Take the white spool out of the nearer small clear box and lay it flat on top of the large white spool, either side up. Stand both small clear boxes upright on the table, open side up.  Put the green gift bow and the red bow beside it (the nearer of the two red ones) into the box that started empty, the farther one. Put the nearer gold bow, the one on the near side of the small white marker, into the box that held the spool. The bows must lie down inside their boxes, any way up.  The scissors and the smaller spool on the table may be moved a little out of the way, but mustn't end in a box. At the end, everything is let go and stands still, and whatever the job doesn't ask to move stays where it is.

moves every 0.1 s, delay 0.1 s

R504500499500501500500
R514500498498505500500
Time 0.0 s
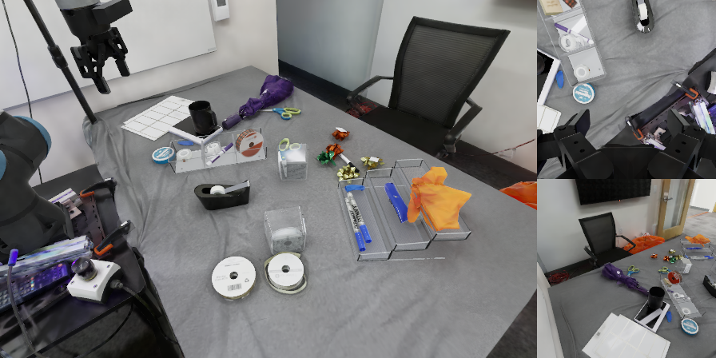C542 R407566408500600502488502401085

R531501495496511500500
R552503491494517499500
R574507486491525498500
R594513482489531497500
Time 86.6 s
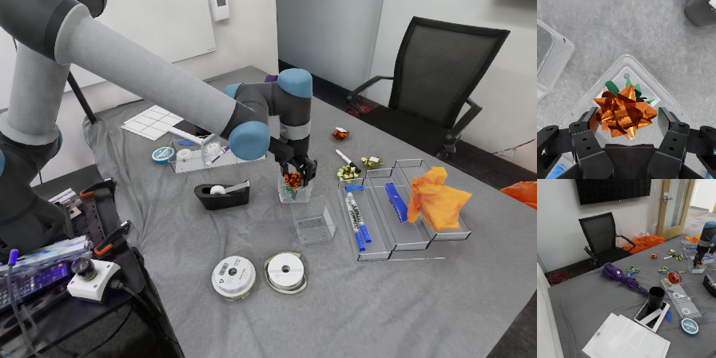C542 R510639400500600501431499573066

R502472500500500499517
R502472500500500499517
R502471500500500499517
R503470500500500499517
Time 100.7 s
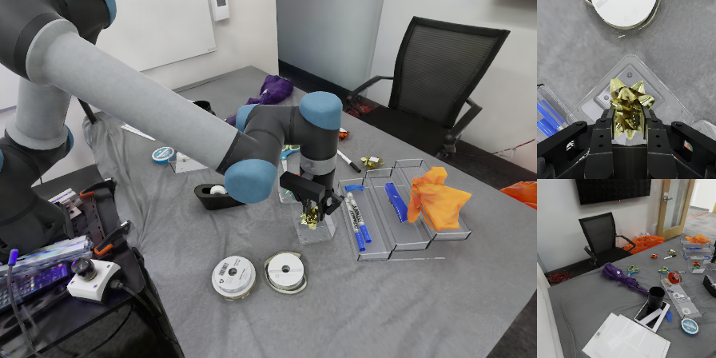C542 R520639365501600501418500558026

R499520501
R499515501500500501532
R498511501500500501532
R498509501500500501532
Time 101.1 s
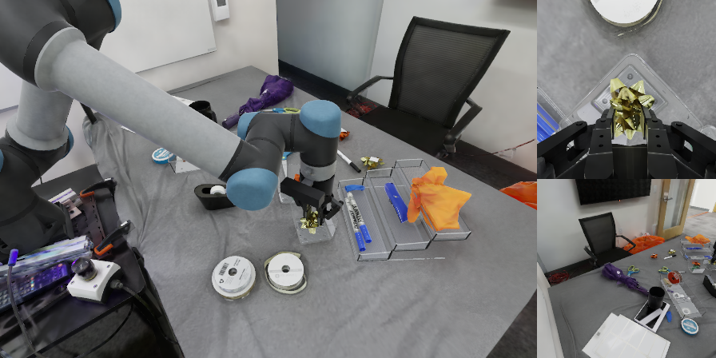C542 R520642365501600501418500558026

R498507501500500501532
R498506501500500501525
R499506501500500501511
R499505501
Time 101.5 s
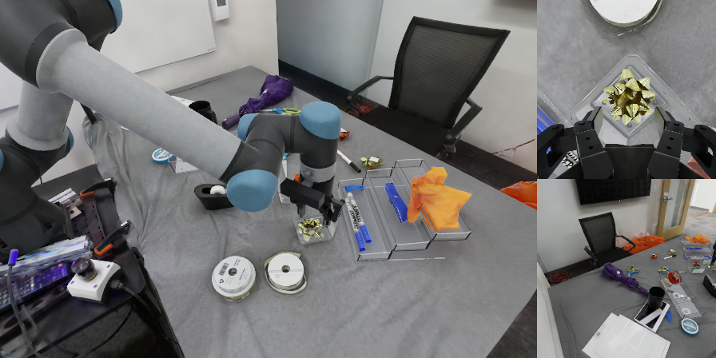C542 R520643365501600501418500558058

R499504501
R500502501
hold
hold
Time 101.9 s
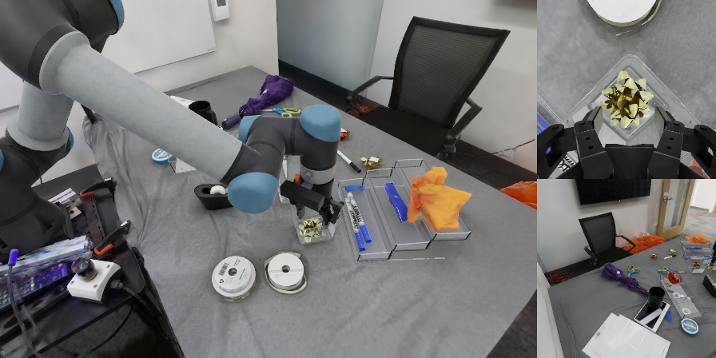C542 R520645365500600501418499558058

hold
R501498500
R501492500500500499510
R500486500500500499510
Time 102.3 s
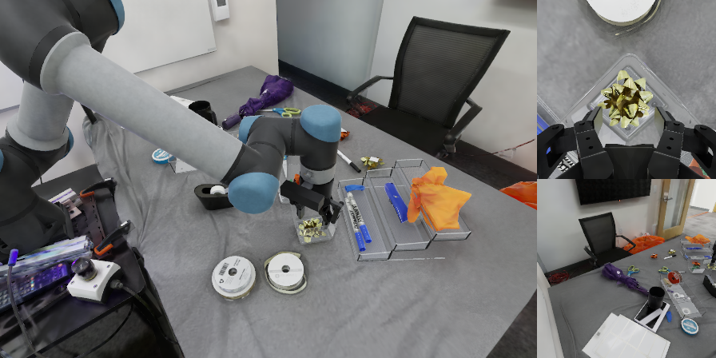C542 R520645365500600501418499558058

R500481500500500499510
R500476500500500499510
R500473500
R501472500
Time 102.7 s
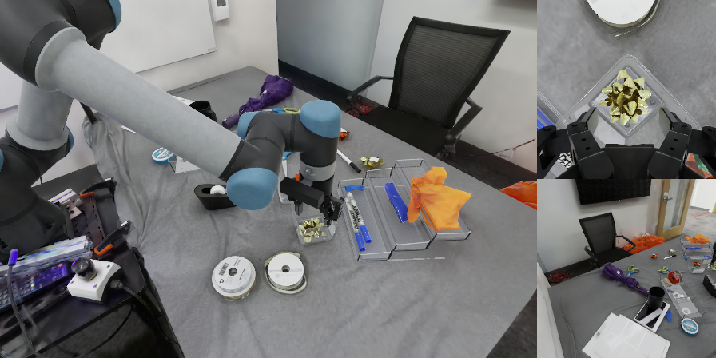C542 R519641365500600501418499558068

R501471500500500500515
R501471500500500500515
R501470500500500500515
R501470500500500499515
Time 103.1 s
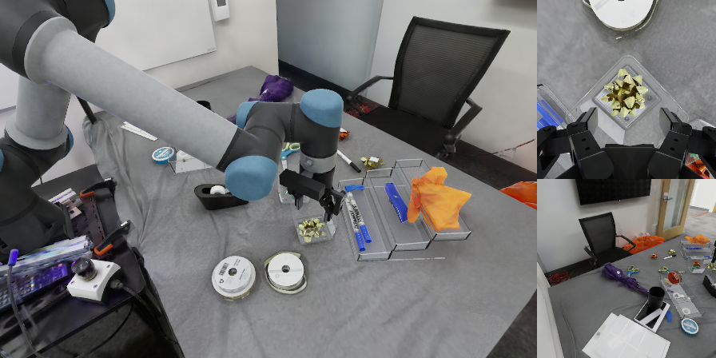C542 R519635365499600501418499558080

R501470500
R501470500
R501476500
R501482500
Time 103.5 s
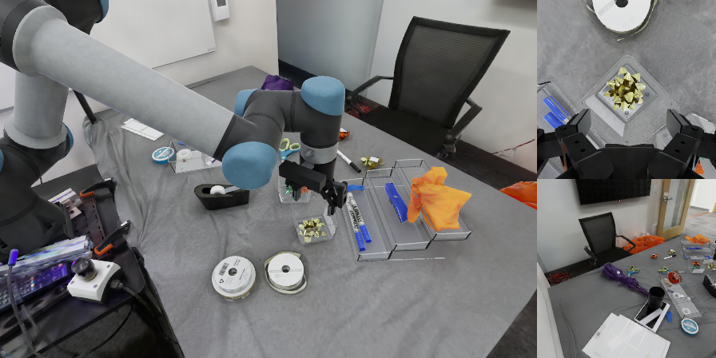C542 R519629365500600501418499558083

R501488500
R501491500
R501494500
R501496500
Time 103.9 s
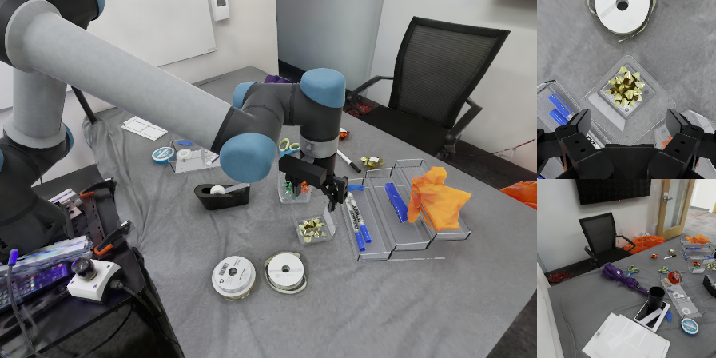C542 R520627365500600501418500558083

hold
hold
hold
R500502500
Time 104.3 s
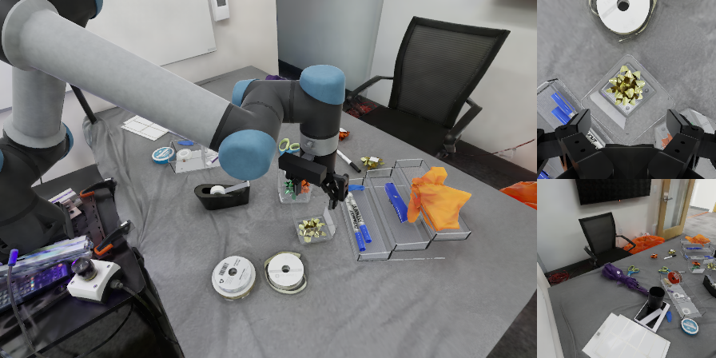C542 R520626365501600501418500558083

R500502500
R500502499
R500502499
R500502500
R500502500
R500502500
R500502500
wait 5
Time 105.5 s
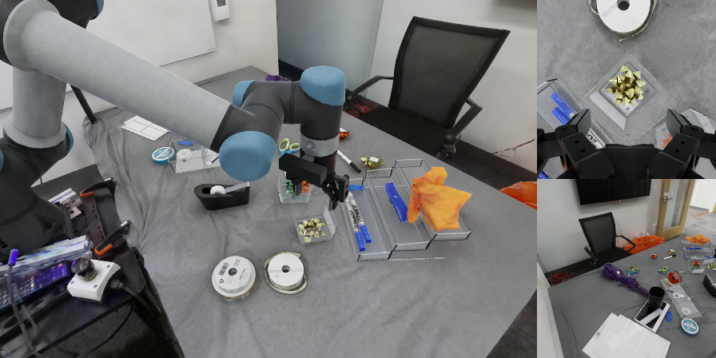C542 R520626365500600501418500558083

hold
hold
hold
hold
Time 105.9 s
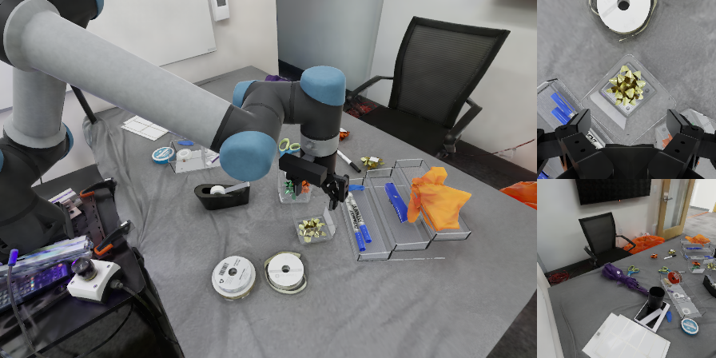C542 R520626365501600501418500558083

done
